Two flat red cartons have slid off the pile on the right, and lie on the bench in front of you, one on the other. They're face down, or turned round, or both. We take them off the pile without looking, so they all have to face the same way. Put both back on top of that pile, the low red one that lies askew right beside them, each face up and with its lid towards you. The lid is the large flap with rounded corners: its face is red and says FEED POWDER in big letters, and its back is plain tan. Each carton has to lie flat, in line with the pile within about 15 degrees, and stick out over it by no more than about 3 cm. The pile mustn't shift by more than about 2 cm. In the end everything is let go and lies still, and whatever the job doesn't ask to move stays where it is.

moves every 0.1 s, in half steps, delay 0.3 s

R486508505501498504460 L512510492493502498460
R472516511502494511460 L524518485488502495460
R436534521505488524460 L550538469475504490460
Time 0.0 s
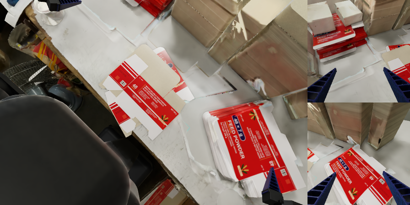C581 R590630220529557577593500464104e522601125 L440630358575556534541500409104e348596284

R412544529508484533460 L573554453461508486460
R386548533507478542460 L589562441450510482460
R371546535510476547460 L598562436446510481460
R369540532510476547475 L603562442447506488474
R369534526510476547493 L605560451451504498491
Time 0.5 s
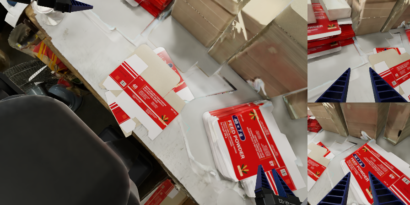C581 R575638225509558581594521474034e522603125 L452639350582555517536474410035e352596292

R373532528504480544500 L603560460457500511500
R431520518500490524500 L564540482475496514500
R429518519497488521500 L561536484480496517500
R448512516498492515500 L551534485483498514500
R426526525489494515500 L571536478479498521500
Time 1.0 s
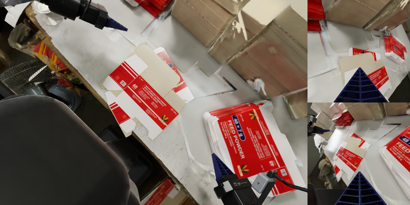C581 R543647232472548583581558493000e522608127 L478654337584554491533437430000e367597312

R449522521491498511500 L552530484482496519500
R422530526488492513500 L572532477482496521500
R398546541476494518500 L589556468469490535500
R372550545472492522500 L605552456468494533500
R372548545473492521500 L577554473477494525500
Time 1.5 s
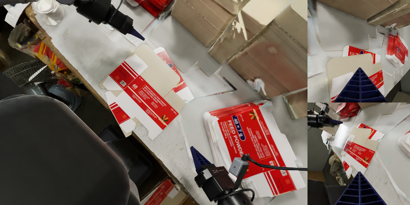C581 R528653237461550578572569492000e526608129 L493664332574566483548432445000e384601323

R370544542473492521500 L552558481482496519500
R371540541473492521500 L523544493491496511500
R371536544476490521500 L508524501
R388540536479492518500 L501510504
R412548529481494514500 L500506500
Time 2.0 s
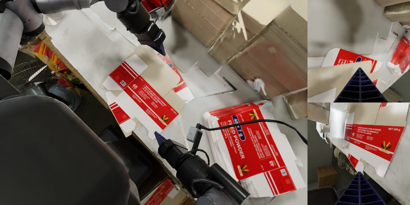C581 R498667249449560562558577473000e543610144 L512678323558576470567435464000e411613328

R446548518487496509500
R471542509494498505500
R490526504
R497510500
hold
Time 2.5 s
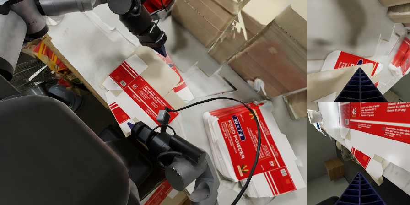C581 R475678257438561549549579463000e542632163 L513680324557576471568435465000e413614327

hold
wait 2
R501512502 L503510503
R503522503 L504520505
R503530503 L504530505
R503532503 L502534506
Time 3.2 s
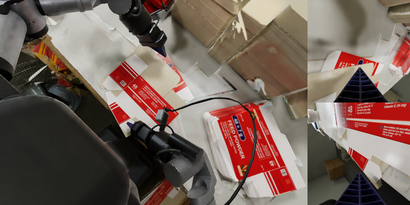C581 R474681257438561548549579463000e541634164 L513681324557576471568436464000e413615327

R503526500 L500528503
R500518500 L498520501
R500510500 L498510501
L498506501
L497506500
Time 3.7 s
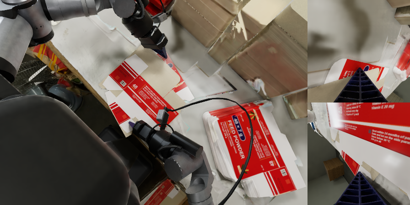C581 R475687258438561548549579462000e539636164 L514687325558576471567435464000e415618326

L496504501
L496504501
L496506501
L497504500
L497504500
L496504501
L497504500
L497504500
L496504501
L496504501
L497504500
L497504500
R500504500 L496504501
R500508500 L497504500
R500508497 L497504500
R502506496 L496504501
R502506496 L497504500
R502506496 L497504500
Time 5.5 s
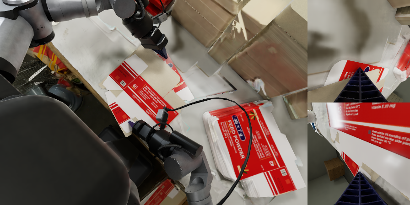C581 R475688258437561549548580463000e539637164 L514688325558576471567435464000e415618326

R502506496 L496504501
R502506496 L496504501
R502506496 L497504500
R502506496 L497504500
R502506496 L496504501
R502506496 L497504500
R502506496 L497504500
R502506496 L496504501
R502506496 L496504501
R502504496 L497502500
R502502496
R508500493 L491500502
R512500489 L486500505
R522500486 L475502511
R532502482 L468502515
R538502483499504498500 L455502515
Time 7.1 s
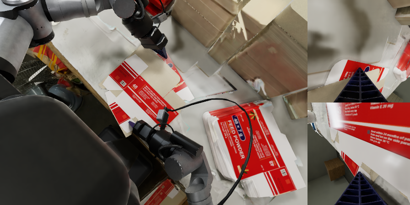C581 R475688258437561549548579463000e539636163 L514688325558576471567435464000e415618326

R540502481499506498500 L447502515498500501500
R538502480499510496500 L436502508497498500500
R540502481499516496500 L426502503497494497500
R541502483497518497500 L421502495496494495500
R541502486497520497500 L419502489496496495500
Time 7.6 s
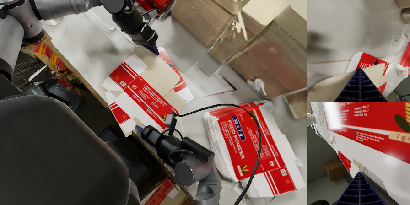C581 R483688253439561550547579461000e540631158 L503688329558576471567435465000e406617325

R543502489499520496500 L420502485497496497500
R540496494497518497500 L422500480497494497500
R543498500497518497500 L428496475498496494500
R542498506500518497500 L431496473498496494500
R540498510500518497500 L434498467496494495500
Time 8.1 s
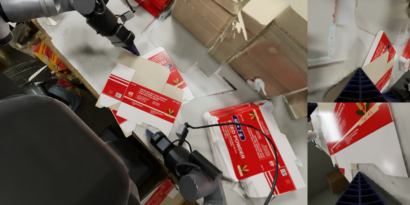C581 R494688250450564559541577451000e539625148 L483688328562573472567432470000e386613321

R542498511500518494500 L436496463496494495500
R540498515501514492500 L438496456499494496500
R538498520502512490500 L441496453499494496500
R538496525502512490500 L444496448496496495500
R535498528502512490500 L447498448498496494500
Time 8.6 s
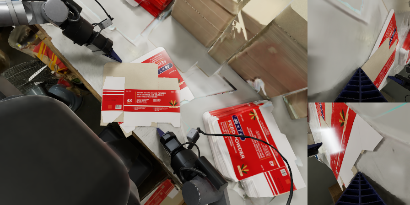C581 R504688252462566565534575444000e537623145 L465688320567570474565428475000e369606313

R530498532502510490500 L453496446498494494500
R527496534501510492500 L456496440496494495500
R526496539501510492500 L460496436496494495500
R524496543501510492500 L465496438498494494500
R518496545499514493500 L470496436498494494500
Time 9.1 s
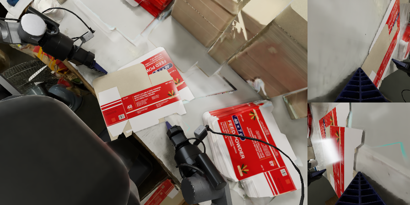C581 R514688259476568569534573441000e536627147 L450688307571566477563425479000e357599302

R514496546500514494500 L473496436498494494500
R500500500500500500500 L500500500500500500500
R500500500500500500500 L500500500500500500500
R519504510499510496500 L495500494
R502498509 L495500486
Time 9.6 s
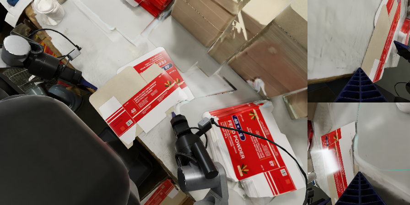C581 R518688267485569571533571438000e533635153 L442688292575563479561422484000e349596287

R502498506
R497498497
R493496492
R492496491
R496496495
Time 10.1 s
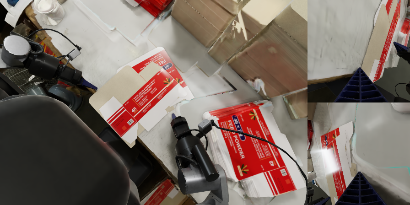C581 R519688266487569571532571437000e533634151 L442688292575563479560422483000e349597287

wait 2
R497498500
R497482497 L496484501500500500536
R499468493 L491470502500500500536
R503448482504492505500 L482468489499496490526
R501436467505482509500 L472472474497490481508
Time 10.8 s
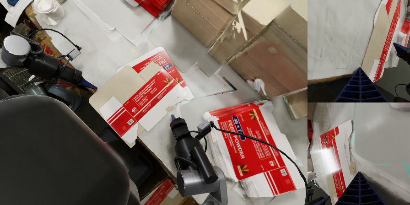C581 R519688264487570571532570437000e533632149 L441688292575563479560422483005e349597285

R509422447510470515500 L456488456492480467500
R511414427513460521500 L444500445492474457500
R521410405513458524500e501422459 L456524456491476468500
R520400392517454528500e487450464 L476538476494484481500
R508428390517468522500e462468453 L512530492498494491500
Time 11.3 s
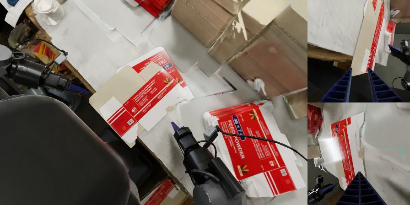C581 R517675255470565569535575445000e539618143 L434682284588546485545411490036e345600266

R497468396512488514500 L536522498
R476516396504502507500 L550504499
R462536393504508505500 L553496497
R457540386502510506500 L538494498
R457540386502508506500 L524494500
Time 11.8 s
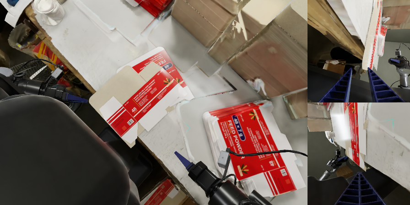C581 R517662229443552564535585461000e530607132 L433689279593536492535407497036e348612253

R467536404503508503500 L513496502
R473532420501508502500 L507494502
R485520449 L504496502
R493510474 L504496502
R499504493 L504496502
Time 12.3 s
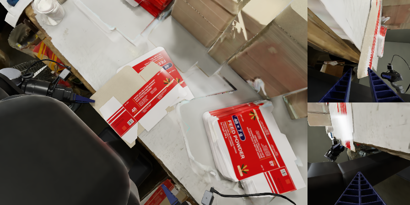C581 R506672201445547569530588463000e506604121 L439689278593535492535406497036e349614254

L504496502
L504498502
hold
hold
hold
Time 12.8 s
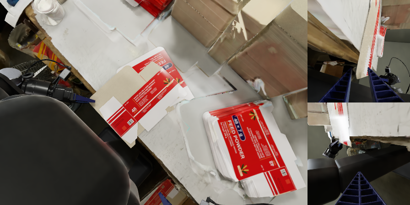C581 R504674195446547569529588462000e502603120 L440689279593535492535406497036e349614254

hold
L500500500500500500465
L500500500500500500465
L500500500500500500479
L500500500500500500489
L497500500500500500489
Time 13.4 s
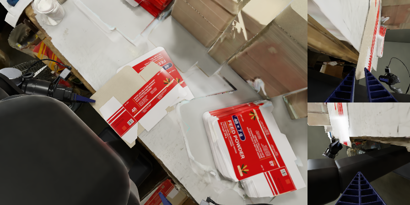C581 R504674196446548570529588462000e501603120 L440689279594534492534406497017e349614254

L497502500500500500489
L498502501
hold
hold
L498500501
L500488503502500496490
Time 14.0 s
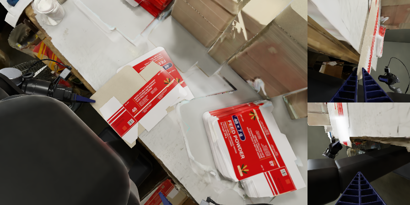C581 R504674196446548570529588462000e501603120 L440688279594534492534406497012e349614254

L501478504503502492490
L504456507504504486490
L505436512504504480491
L509420511500504476492
L512412511496506474495
L516406510486506475500
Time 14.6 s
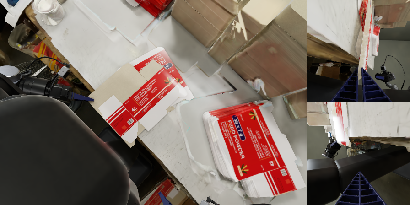C581 R504674196446548570529588462000e501603120 L441682280596527490526404494008e349614254

L522400507477504477500
L528400502464506481500
L531404499454508484500
L537410497445510489499
L541416496438512496499
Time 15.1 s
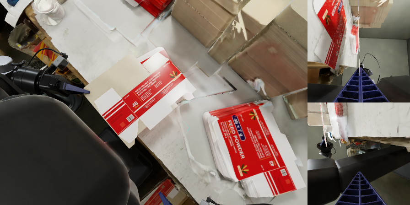C581 R504674196446548570529588462000e501603120 L445658282599504486506401509002e348611257

L547426490430516502499
L552432489427520505499e503500546
L556444488421522510499e508510549
L562452491421522516499
L568462483418526521499
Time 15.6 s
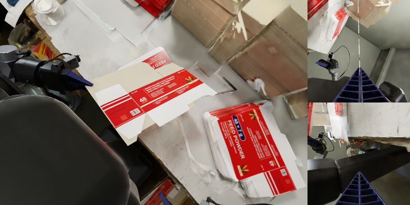C581 R504674196446548570529588462000e501603120 L455638283597491478507423563002e347607269

L572468479416528525499e529516579
L578478474413528531499e538528573
L583484470413526534499
L589492462414526538499
L594498458416526541499
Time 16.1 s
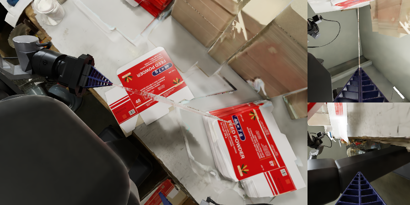C581 R504674196446548570529588462000e501603120 L473629281594490466533495594002e352609287

L597504453421524540499
L601510452425520542499
L604520452435516541499
L605526451442514537499
L607536452452508534499
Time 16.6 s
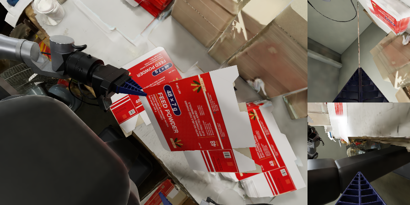C581 R504674196446548570529588462000e501603120 L498631272589494454534576555002e371620307

L605542456464502529499
L599546459474500522499
L598550463482496519499
L589550468489494515499
L580546470495494512499
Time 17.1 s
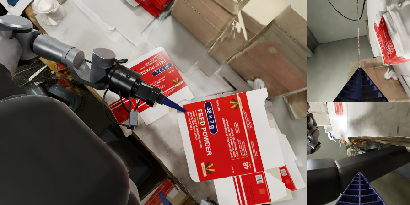C581 R504674196446548570529588462000e501603120 L526641261587500450507599512003e400633315

L568542478498494510499
L557536480500494506499
L539526487503496503499
L523516490501498502499
L512506495
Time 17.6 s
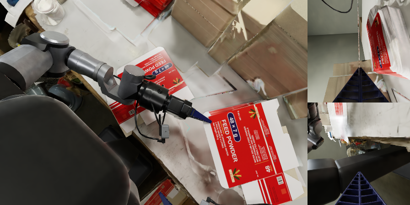C581 R504674196446548570529588462000e501603120 L548653254589507456495600505002e421641308

L503498495
L500496497
L499496496
L499496496
L499496496e505494506
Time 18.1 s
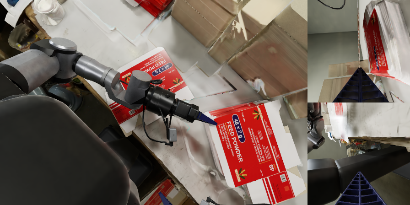C581 R504674196446548570529588462000e501603120 L552657253590509458493600507002e426644304

L500496497e505494506
hold
hold
hold
hold
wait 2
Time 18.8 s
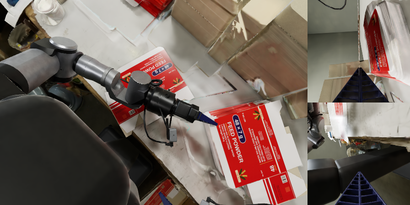C581 R504674196446548570529588462000e501603120 L552656253590509457493600506002e426643305

hold
hold
L501504504
L504510507
L509518519501496502499
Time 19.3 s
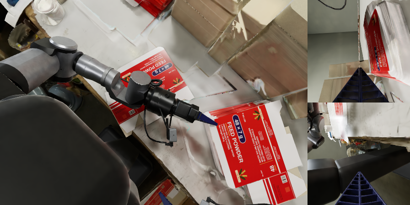C581 R504674196446548570529588462000e501603120 L552656253590509457493600506002e426643305

L511522525
L509516519500498500514
L505512512501498502508
L505518506507498518512
L507530502516498534508
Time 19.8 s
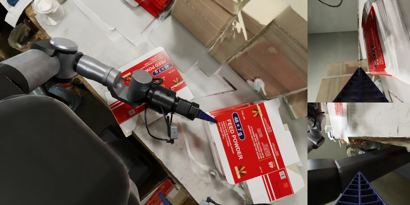C581 R504674196446548570529588462000e501603120 L553660255590509458493600507004e428642305

L508528493523502541515e598360576
L505532490524504546511e628318556
L493522504523504533506
L479516510518502521500
L465512517509502511500
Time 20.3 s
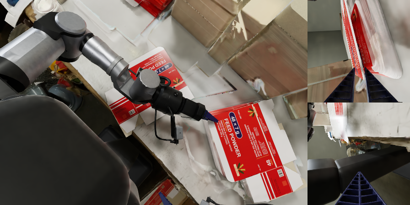C581 R504674196446548570529588462000e501603120 L555667256584537461466593515024e439625316

L457502521
L450486525496500493500
L450466519492500485500e433506532
L461458516490498485500e439506524
L468462509492500485500
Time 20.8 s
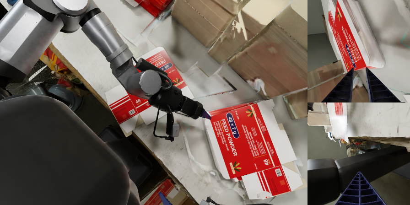C581 R504674196446548570529588462000e501603120 L547669260579550464456586525028e447603321

L486478505495500491500
L496494501
hold
hold
hold
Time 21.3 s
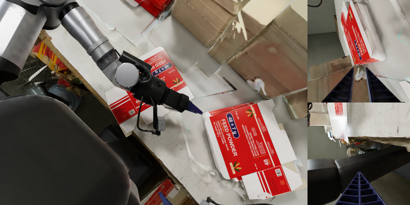C581 R504674196446548570529588462000e501603120 L540661263583540462466592520028e434606327

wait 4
L497498503503502497473
L495496504505504496473
L485494510514510488486
L478490517524518482500
L467490526530522477500
L464484532537526470500
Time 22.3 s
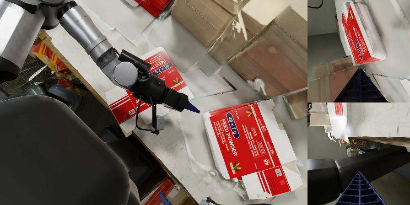C581 R504674196446548570529588462000e501603120 L539660264584538461470592524000e431606327

L459488541545526466500
L459484547551528461500
L459488554557526459500
L460488561558524457500e420574448
L462490560563524456500e448546458
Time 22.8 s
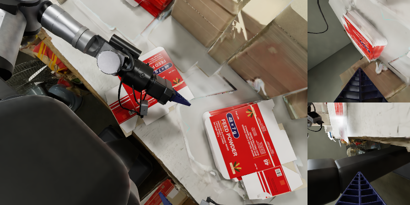C581 R504674196446548570529588462000e501603120 L529656270582530451506580560000e413614327

L468492560567522455500
R494500508 L475500556569522461500
R489500515501502502500 L479504555572520464500
R471498533 L486510554575520467500
R458500550 L492518552576520471500
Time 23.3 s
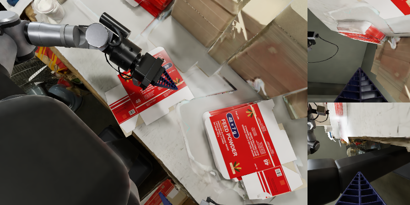C581 R504674196446548570529588462000e501603120 L519653284581528448548520585000e396629317

R445496564500500500500 L501520550578520477500
R440496571 L505524549579522481500
R435494575501502502500 L510526545578526485500
R437496576 L510532542576528490500
R437494576 L513536539574532494500
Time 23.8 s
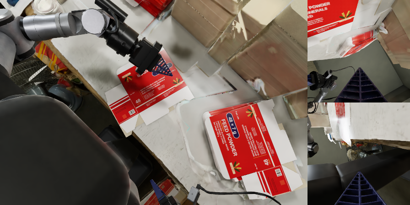C581 R495675208448548570528588461000e499605121 L516657297580541457560447560000e396627318

R437492576502500499500 L516538537571534496500
R437492576 L517538535567538497500
R435490578504500502500 L518540532564542500500
R438494575504502502500 L519540531558542503500
R438494572 L518538527552542505500e556498504
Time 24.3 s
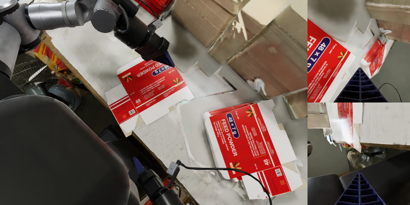C581 R480676227450550571528587459000e499614123 L520666308573561470561422491000e404622323

R449506560 L515534524545540506500e552500499
R459518547501500502500 L516530521538538504500
R476526524 L513526518531530502500
R488520511 L509524513524524503500
R497514503 L507516508514516504500
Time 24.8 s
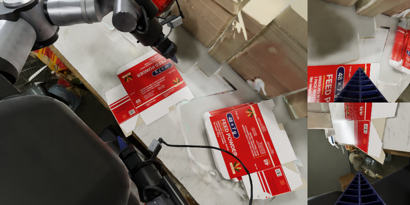C581 R466677245451549572528587460000e495630132 L524676316562575478546442433000e417620325

R497504500 L504510505508508503500
L500506503504504502500
L499504498
hold
hold
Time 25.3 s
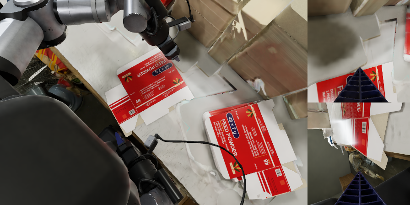C581 R464680247451549572527587460000e492634135 L526680318557580481535455418000e423619325

R501512502 L499514498
R505522503 L500524500
R507532505 L498534501
R507536505 L497540500
R503528503 L499532498
R500520500 L499522498
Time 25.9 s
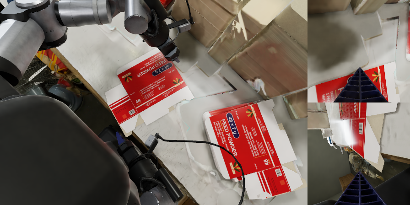C581 R464683248451549572527587460000e493635136 L526683318557580481535455418000e424620324

R500510500 L500510503
R500506500 L497508503
R504502502 L489504509
R508500501 L480504517
R514500498 L470504526
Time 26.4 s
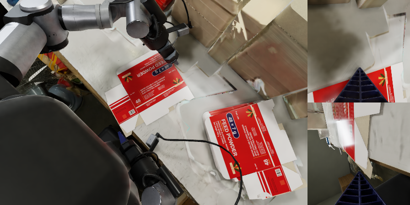C581 R465688248451549572527587460000e493636137 L526688318557580481535455418000e424622323

R517502496 L464504529
R523504490495494497500 L451504532493490498500
R530504482492490494500 L438504533485482495500
R540498481493490492500 L425504533481476493500
R544498477492490491500 L417506530476472494500
